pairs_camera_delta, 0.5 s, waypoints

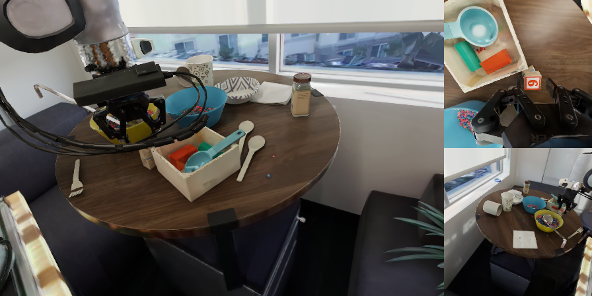R -170 -10 538, 13 80 59, -94 30 -19, 52. Camera 354, -11 -79 -60

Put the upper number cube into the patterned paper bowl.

position x=+2 y=+8 z=+9 rotation rx=+0.3 ry=-0.8 rz=+0.2 grip=-1
